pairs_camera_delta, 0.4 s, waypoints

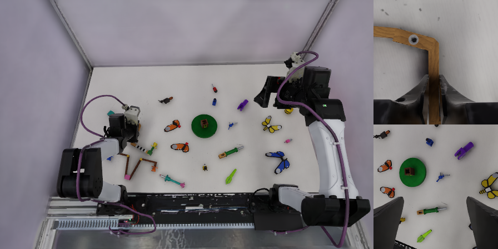R 288 -94 802, -33 -36 87, 94 -4 34, 87. L -239 40 1065, 20 -27 94, 97 21 -14, 12. Camera 968, -3 -48 -88

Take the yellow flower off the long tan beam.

R: position x=-49 y=+21 z=+2 rotation rx=+9.2 ry=+0.2 rz=-14.3 grip=-43 | L: position x=+14 y=-27 z=-47 rotation rx=-1.6 ry=+3.5 rz=+2.7 grip=-12
